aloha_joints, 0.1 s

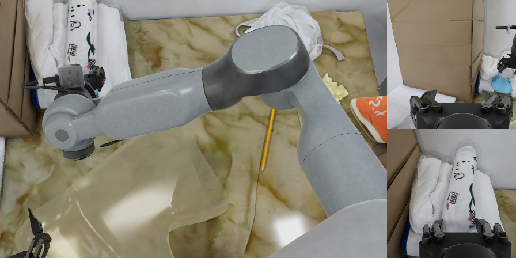R joints 12 75 -72 73 122 13 70, 682 -47 111, 69 -21 -69, -34 -94 -5, 61. L joints 97 -74 -34 -130 -10 18 1, 420 214 206, 96 -14 -25, -15 -99 -2, 89. Camera 119 -5 1056, 30 -18 -94, -52 -85 0
[1.699, -1.293, -0.596, -2.269, -0.180, 0.317, 0.026, 1.00, 0.206, 1.316, -1.259, 1.269, 2.136, 0.220, 1.215, 0.68]

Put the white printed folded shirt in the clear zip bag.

[1.699, -1.293, -0.596, -2.269, -0.180, 0.317, 0.026, 1.00, 0.223, 1.306, -1.253, 1.295, 2.135, 0.226, 1.229, 0.23]
